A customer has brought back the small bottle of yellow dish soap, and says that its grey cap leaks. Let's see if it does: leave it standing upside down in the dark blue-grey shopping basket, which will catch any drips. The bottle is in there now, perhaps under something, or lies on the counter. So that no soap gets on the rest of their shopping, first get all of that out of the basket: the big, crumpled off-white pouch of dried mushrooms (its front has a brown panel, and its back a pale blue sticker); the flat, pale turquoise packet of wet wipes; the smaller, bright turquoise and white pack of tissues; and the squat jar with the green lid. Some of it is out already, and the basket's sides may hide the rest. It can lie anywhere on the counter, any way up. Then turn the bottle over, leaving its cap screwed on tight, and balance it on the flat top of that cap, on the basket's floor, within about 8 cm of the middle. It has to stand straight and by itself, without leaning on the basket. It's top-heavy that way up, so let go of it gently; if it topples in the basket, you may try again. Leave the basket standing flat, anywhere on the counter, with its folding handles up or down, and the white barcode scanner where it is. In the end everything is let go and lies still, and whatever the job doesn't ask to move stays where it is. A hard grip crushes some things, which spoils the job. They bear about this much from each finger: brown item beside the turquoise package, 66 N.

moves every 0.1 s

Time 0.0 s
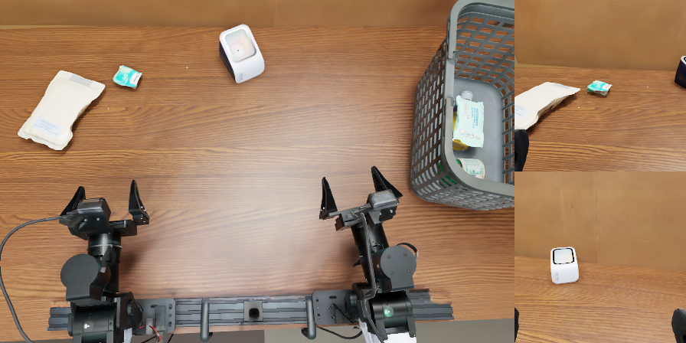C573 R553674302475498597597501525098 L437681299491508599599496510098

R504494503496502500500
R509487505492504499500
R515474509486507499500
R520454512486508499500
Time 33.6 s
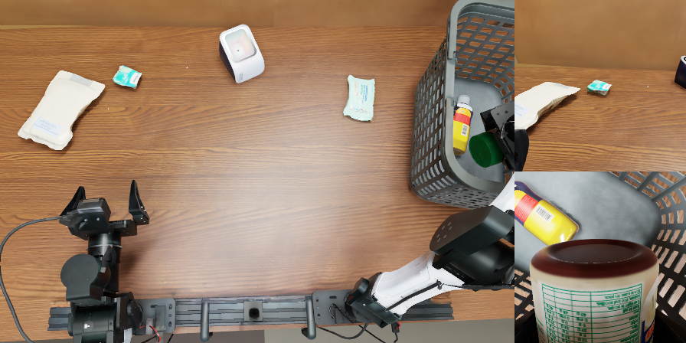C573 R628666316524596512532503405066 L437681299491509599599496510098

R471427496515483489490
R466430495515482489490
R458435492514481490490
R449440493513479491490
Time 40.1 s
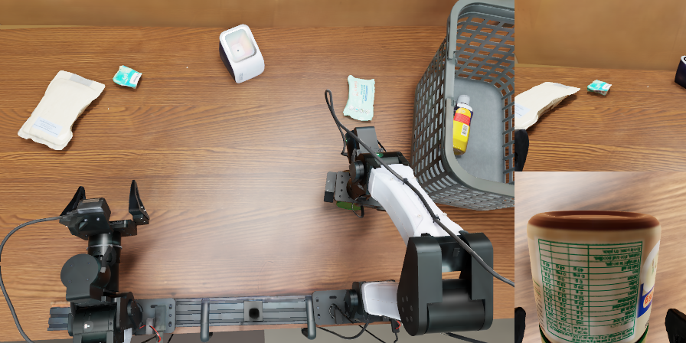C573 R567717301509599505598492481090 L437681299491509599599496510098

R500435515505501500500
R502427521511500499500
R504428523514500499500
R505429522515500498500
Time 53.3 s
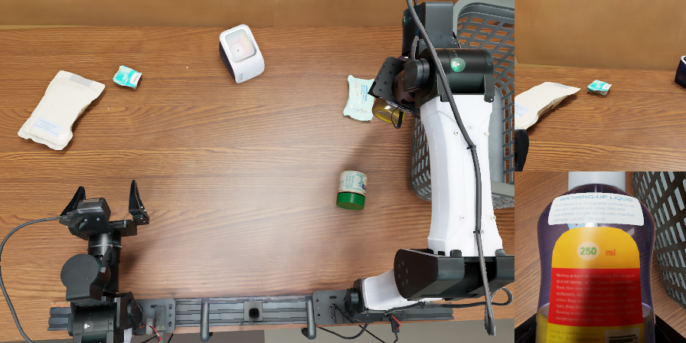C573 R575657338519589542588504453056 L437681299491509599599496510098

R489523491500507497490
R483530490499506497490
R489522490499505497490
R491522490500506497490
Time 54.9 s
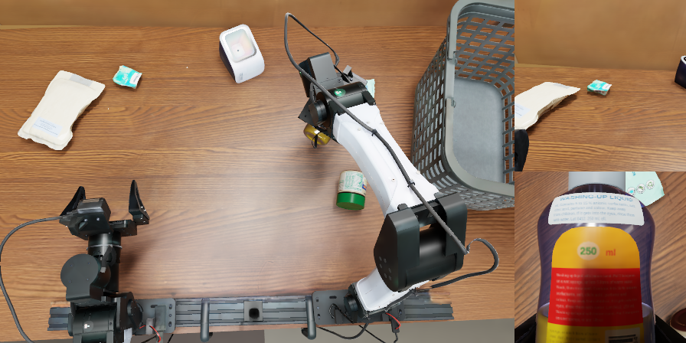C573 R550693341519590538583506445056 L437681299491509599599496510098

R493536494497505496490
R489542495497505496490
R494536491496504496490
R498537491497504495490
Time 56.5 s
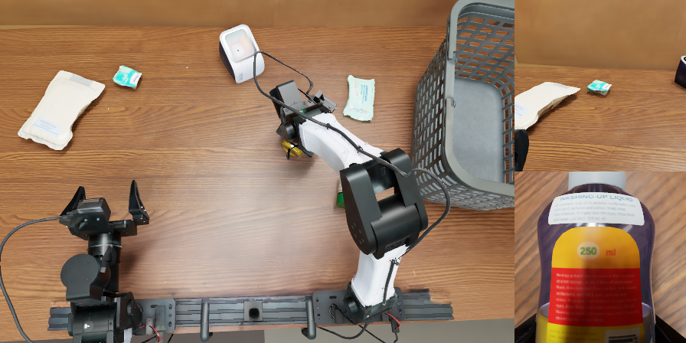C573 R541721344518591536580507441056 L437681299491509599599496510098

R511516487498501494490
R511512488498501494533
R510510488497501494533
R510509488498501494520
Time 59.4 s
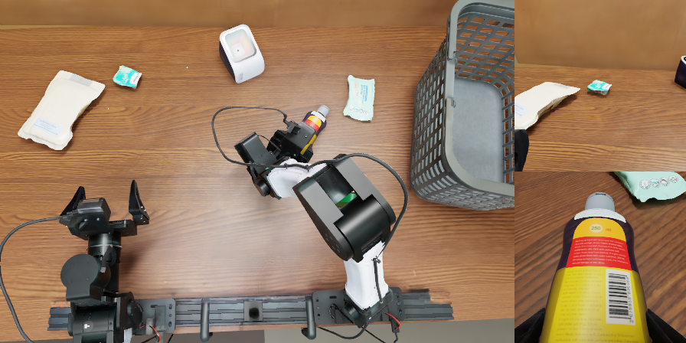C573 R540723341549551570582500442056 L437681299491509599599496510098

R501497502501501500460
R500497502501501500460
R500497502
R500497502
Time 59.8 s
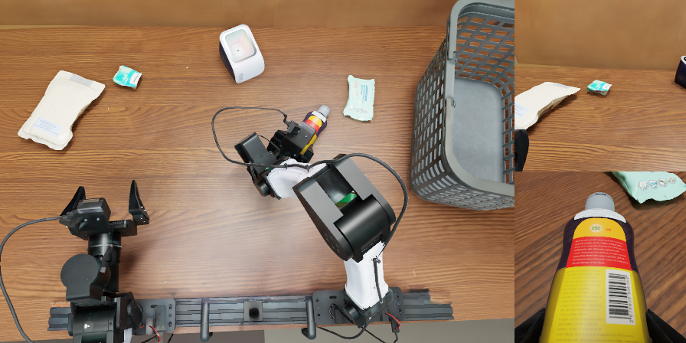C573 R540723341550551570582500442056 L437681299491509599599496510098

R499497503
R499498503
R499498503
R499498503
R499498503
R499498503
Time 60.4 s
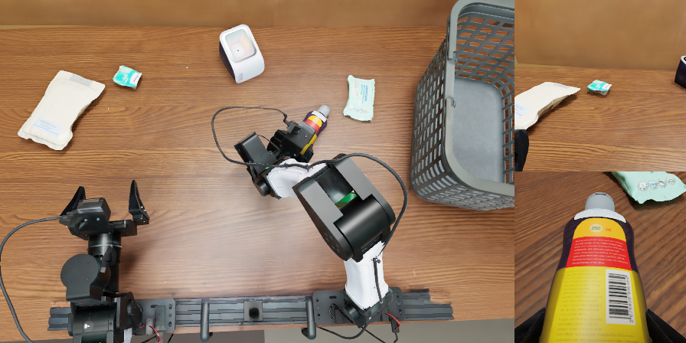C573 R540722341550551570581500442056 L437681299491509599599496510098

R499498502
R499499501
hold
hold
R500485500
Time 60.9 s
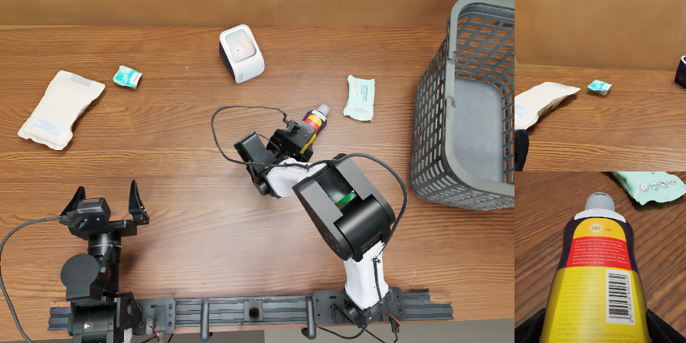C573 R540722341550551570581499442056 L437681299491509599599496510098

R500471501
R503449506502501505490
R505428513505502510490
R511419520506504517490
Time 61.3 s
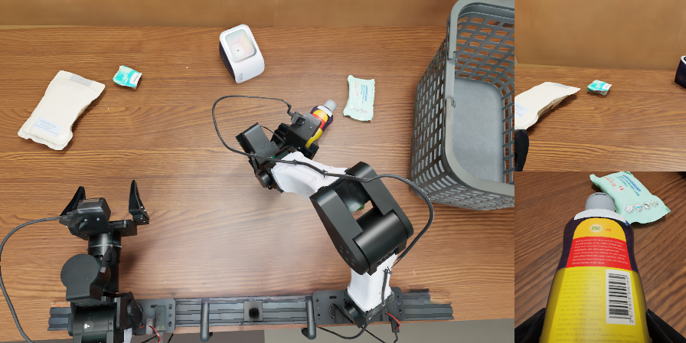C573 R542714340552553567581495441056 L437681299491509599599496510098

R517421522505505521490
R521429519503505524490
R521434516503503525490
R520434514504502526490
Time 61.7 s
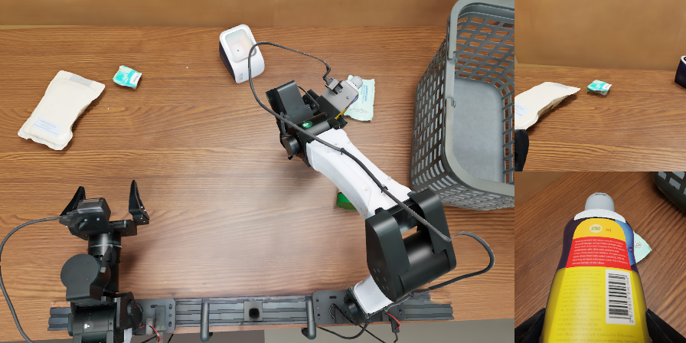C573 R553688347547562563573513433056 L437681299491509599599496510098

R519432512505502527490
R520431510508502527490
R520430508510502527490
R522431504511503527490
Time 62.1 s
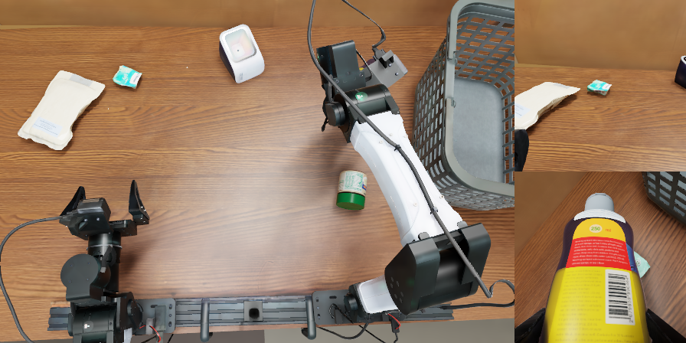C573 R564669351538569562562531428056 L437681299491509599599496510098

R523431502513503527490
R525433499515505526490
R526434496516506525490
R527440494517508524490
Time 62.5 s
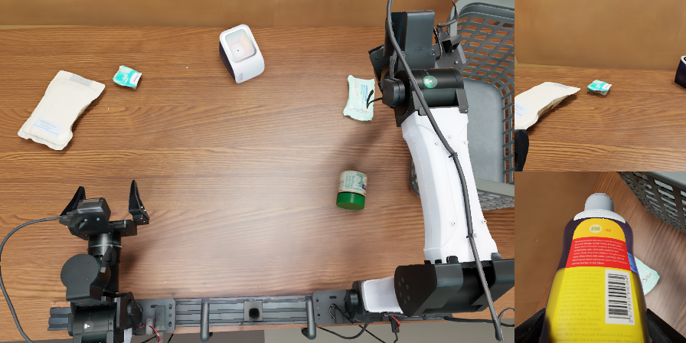C573 R578651351531569566543551426056 L437681299491509599599496510098

R527444493517509523490
R526453491515509522490
R525458491515510521490
R514468493512506516490
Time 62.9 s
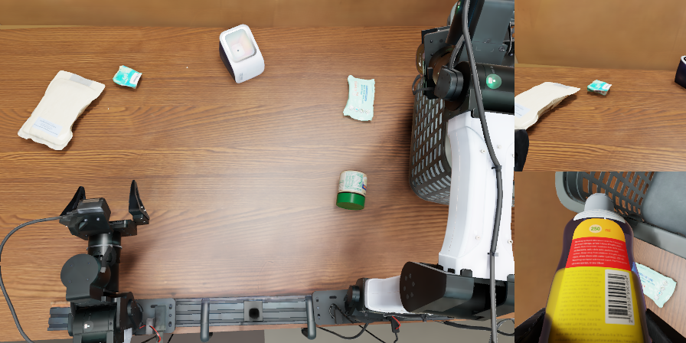C573 R592639349530566569520566428056 L437681299491509599599496510098

R515475493511507516490
R519480492510509518490
R527486491509512520490
R529493493508513521490
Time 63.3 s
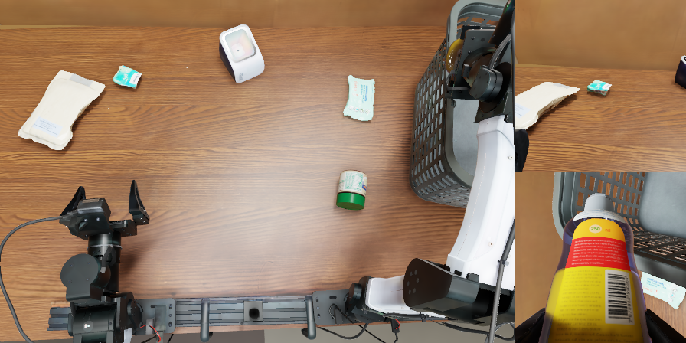C573 R603636345532566568498572431056 L437681299491509599599496510098

R526505496506512523490
R524514498503512524490
R521519499502511525490
R519520500502511524490
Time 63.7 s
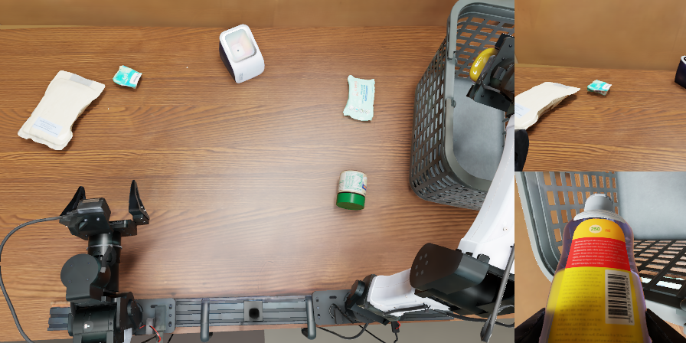C573 R616643341530573561470568433056 L437681299491509599599496510098

R516522499502510525490
R514524499501509525490
R511526500501508526490
R508527501500507526490
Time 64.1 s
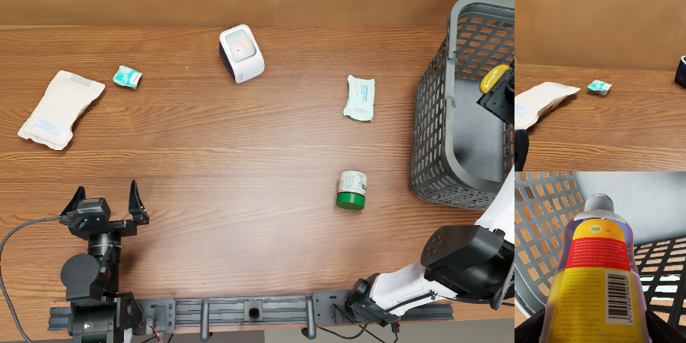C573 R625654338522582553446555437056 L437681299491509599599496510098

R505528502500506527490
R504527503500505527490
R502527503501505527490
R501527503501505527490
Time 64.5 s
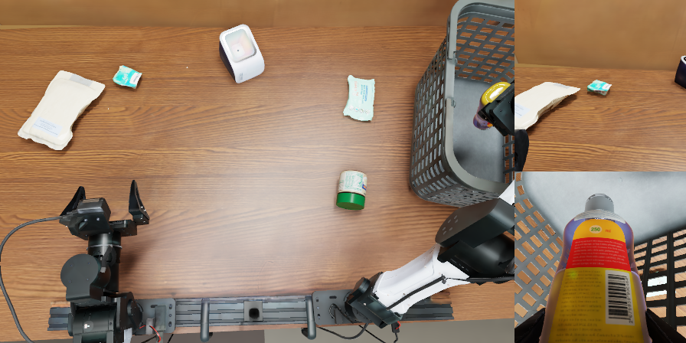C573 R630667336506590544427534440056 L437681299491509599599496510098

R500526503501504527490
R501526504501504528490
R500525505501504526490
R499522506503503523490
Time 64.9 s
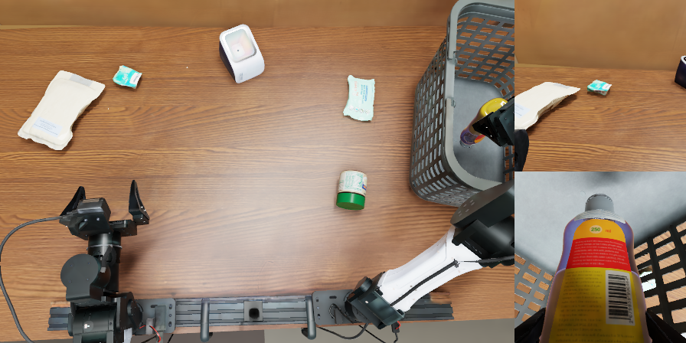C573 R633678333489592538418513444056 L437681299491509599599496510098

R497517507504502519490
R494506508506501514490
R493503508506500510490
R491502508507500507490
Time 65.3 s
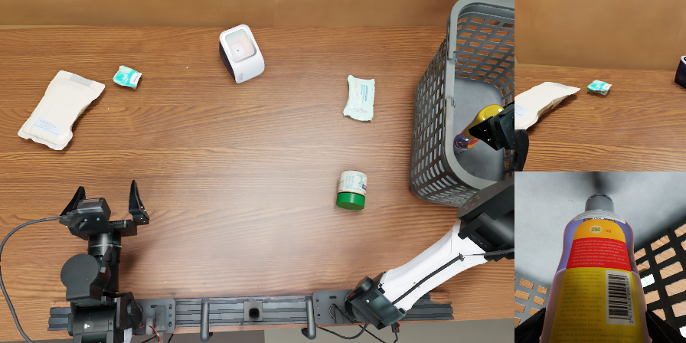C573 R635685333481591537415503447056 L437681299491509599599496510098

R491505506506500507490
R490508505505500508490
R489506503505499508490
R489505504505499507490
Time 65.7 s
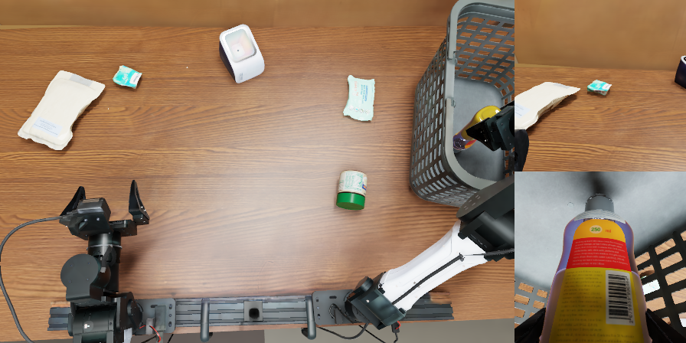C573 R635689334480591537415503447056 L437681299491509599599496510098

R489506503505499507490
R489506503505499507490
R489502503505500507490
R489498503505500506490
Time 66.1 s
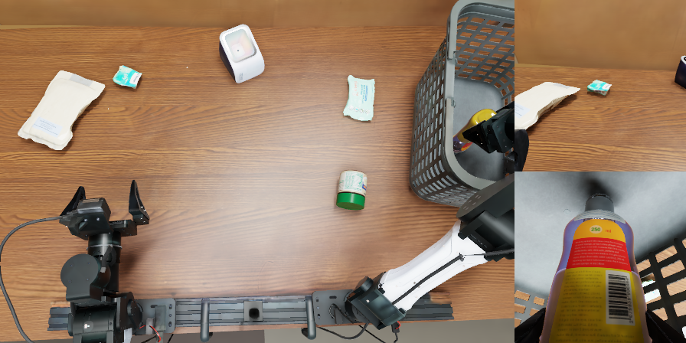C573 R635692334479591536415502447056 L437681299491509599599496510098

R490496503506499506490
R490495503506499506490
R490494503506499506490
R490494503506499506490
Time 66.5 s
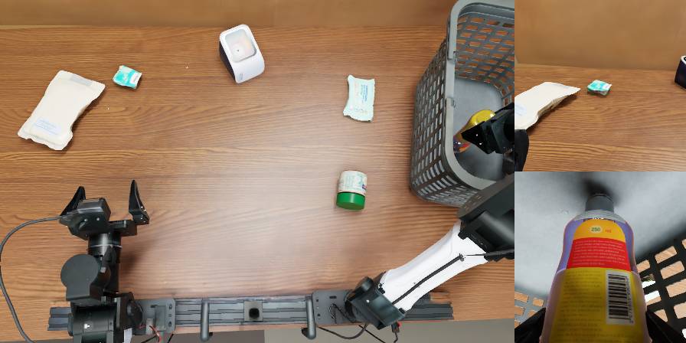C573 R634693334478590537415500447056 L437681299491509599599496510098

R491493503505499505490
R493491504505499503490
R495491503504499501490
R497492502
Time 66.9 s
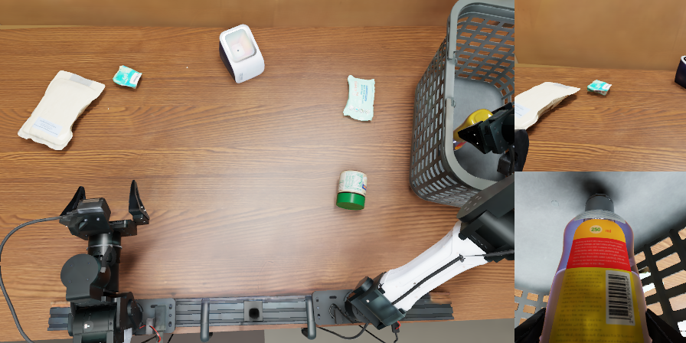C573 R632692334474588540415499447056 L437681299491509599599496510098

R499493501
R500496500
hold
hold
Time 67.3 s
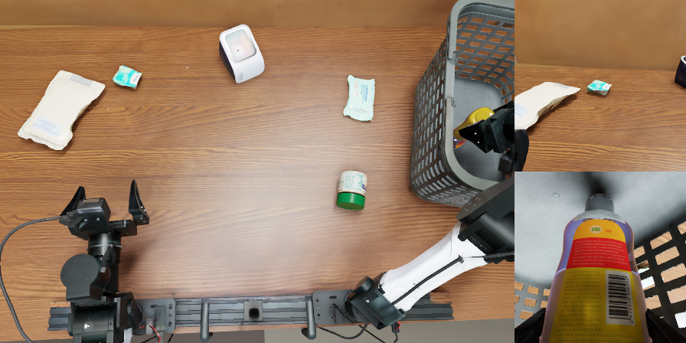C573 R632691335474588541415500447056 L437681299491509599599496510098

hold
R500504500
R500507500
R500506499
R499507499
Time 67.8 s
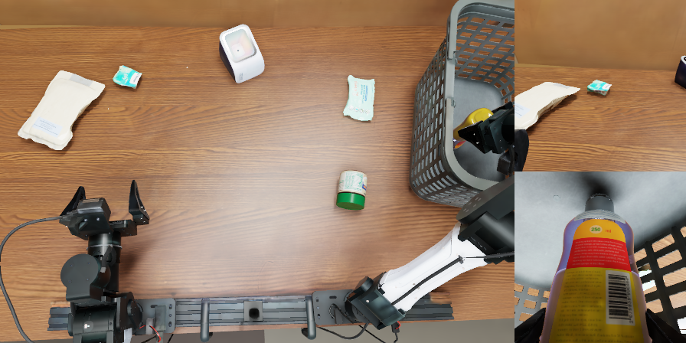C573 R632692335474587541415500447056 L437681299491509599599496510098

R500508499
R500508499
R499508499
R500509499
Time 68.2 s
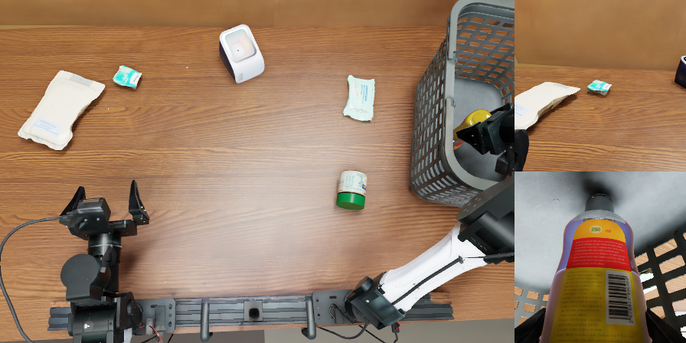C573 R632694335475587541415500447056 L437681299491509599599496510098

R499507499
R499508499
R499511499
R499511499
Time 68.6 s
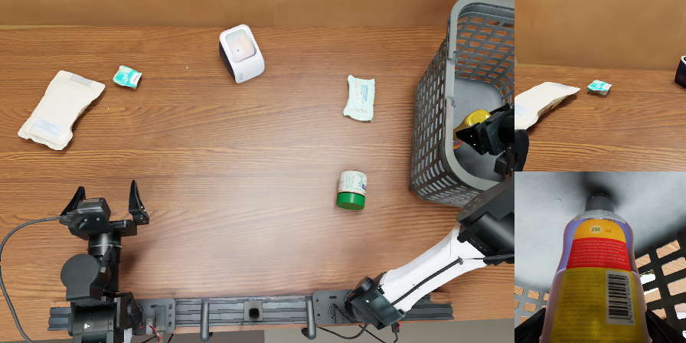C573 R632694335475587542415502447056 L437681299491509599599496510098

R499514498
R499517498497500501490
R499517498497500502490
R500500500500500500490
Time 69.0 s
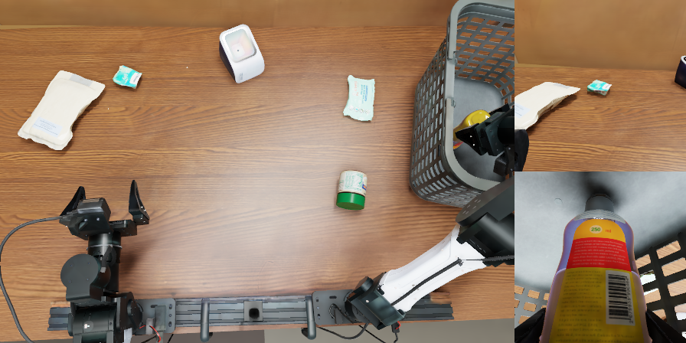C573 R632694335476587543415503447056 L437681299491509599599496510098

hold
hold
hold
R500501500500500500508
hold
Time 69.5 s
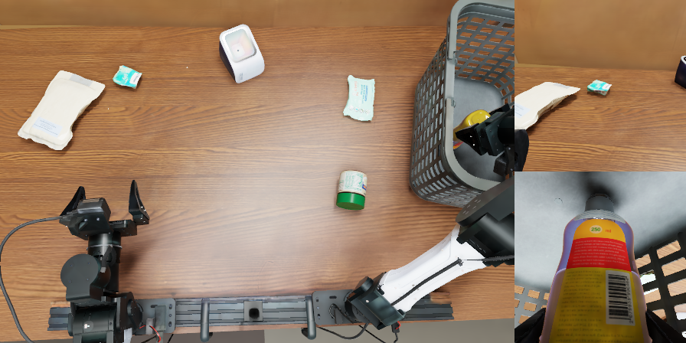C573 R632694335476587543415503447056 L437681299491509599599496510098

hold
hold
hold
R500501500500500500514
R500501500500500500506
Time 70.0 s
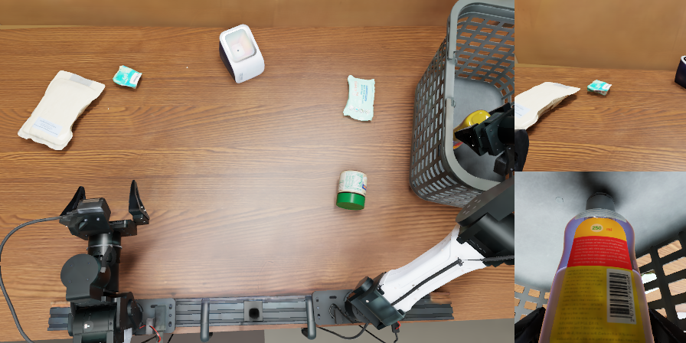C573 R632694335476587544415503447064 L437681299491509599599496510098

hold
R500503499
R500503499
R500503499
R500503499
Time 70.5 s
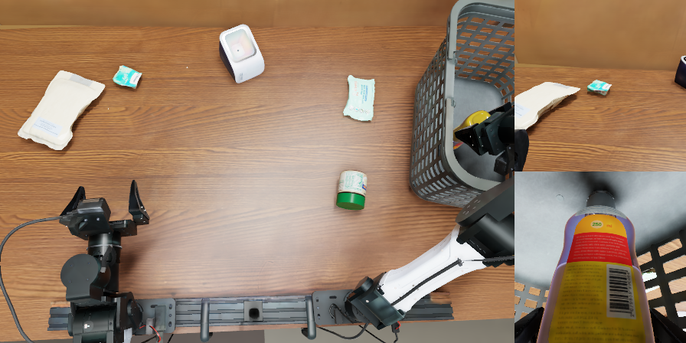C573 R632694335476587544415503447063 L437681299491509599599496510098

R500503499499500500527
R500502499499500500527
R500502499499500500514
R501502499
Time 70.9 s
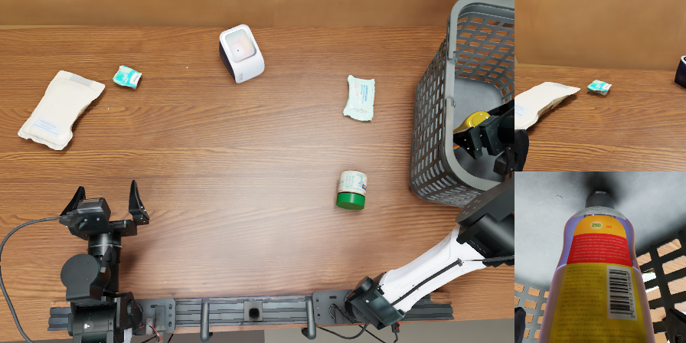C573 R632694335476587544415503447090 L437681299491509599599496510098

R501502499
hold
R502492498
R503482496
R506466496
R511453498502500497500
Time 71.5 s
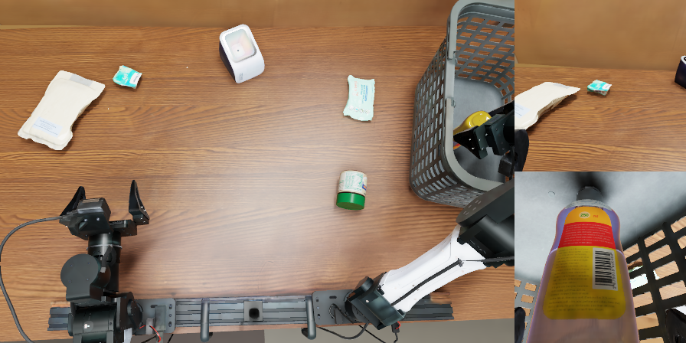C573 R631687333474587542415501447090 L437681299491509599599496510098

R512451498503500496500
R513456499502499495500
R511470500501497489500
R511481503501495482500
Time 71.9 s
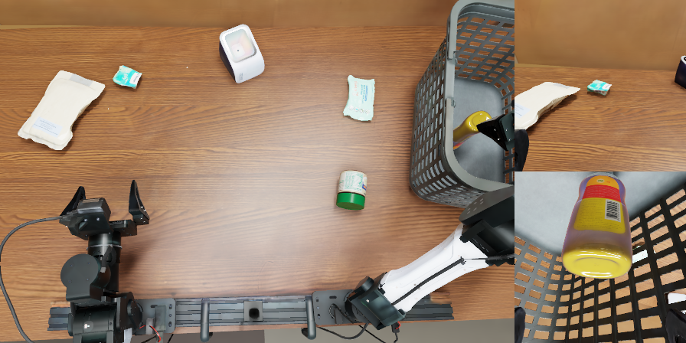C573 R633671332479587545416507446090 L437681299491509599599496510098

R507484502500494478500
R503475500500493475500
R498469499500492474500
R500470498500492473500
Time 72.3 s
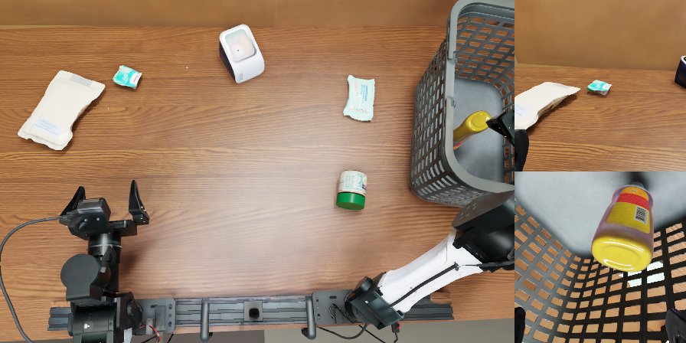C573 R636665333496589545423527442090 L437681299491509599599496510098

R502475498500492473500
R503478497499493474500
R502477496498493474500
R502476497498493473500
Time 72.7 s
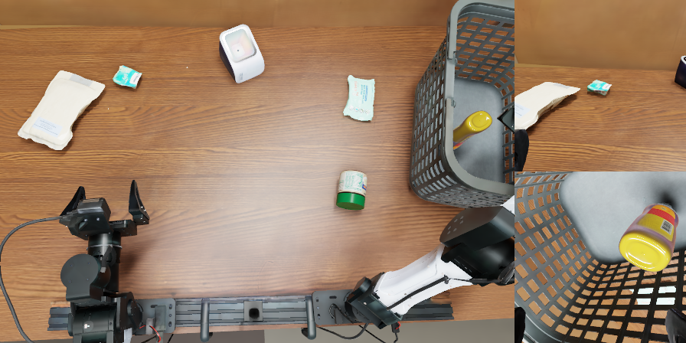C573 R636655333519585549441549437090 L437681299491509599599496510098

R502474497499493473500
R503474496498493473500
R503483496497496481500
R502492497497498489500
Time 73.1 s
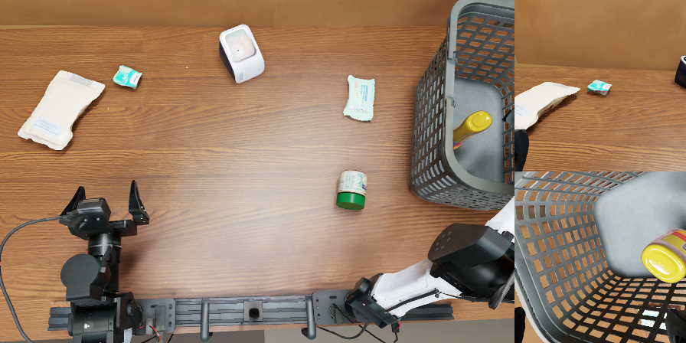C573 R636647333535578551458562434090 L437681299491509599599496510098

R502500498497499494500
R501502500498499497500
hold
R499497501
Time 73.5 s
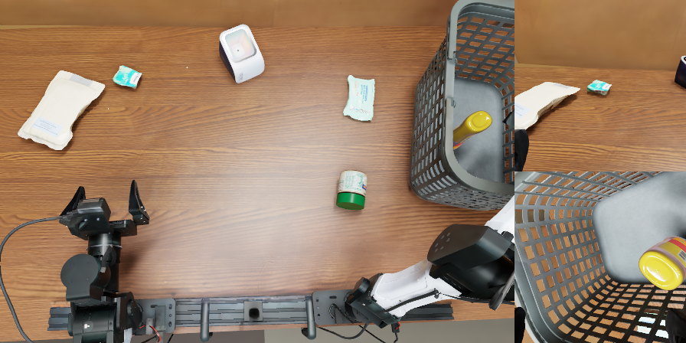C573 R637648332536579550460561432090 L437681299491509599599496510098

R499497501
R499497501
R500497500
R500498500
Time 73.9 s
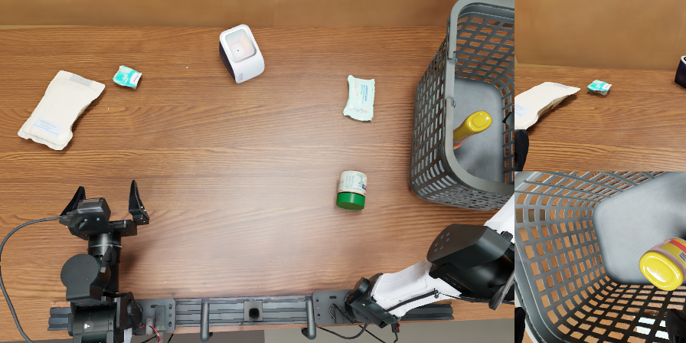C573 R637648333537579550461562432090 L437681299491509599599496510098

R500498500
hold
hold
hold
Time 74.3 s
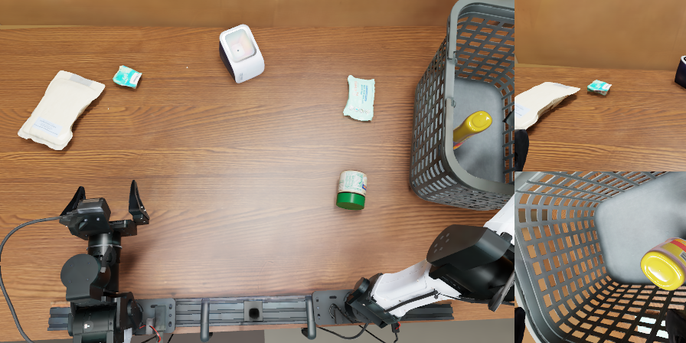C573 R637647333537578550461562432090 L437681299491509599599496510098

hold
hold
hold
hold
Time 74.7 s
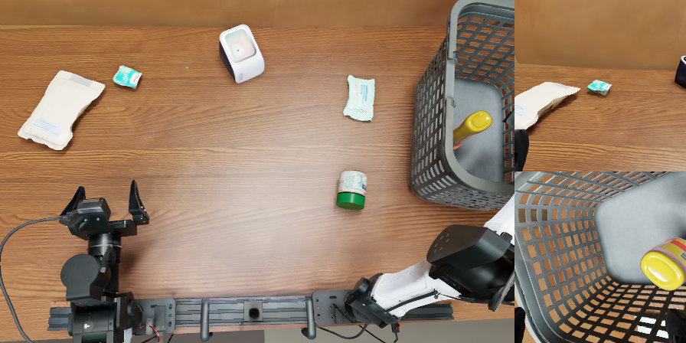C573 R637647333537578550461562432090 L437681299491509599599496510098

hold
hold
hold
hold
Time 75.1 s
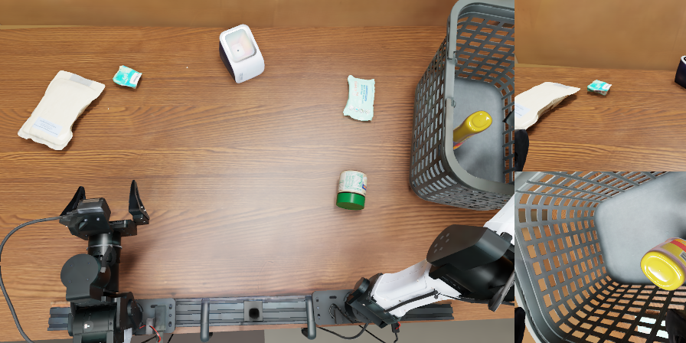C573 R637647333537578550461562432090 L437681299491509599599496510098

hold
hold
hold
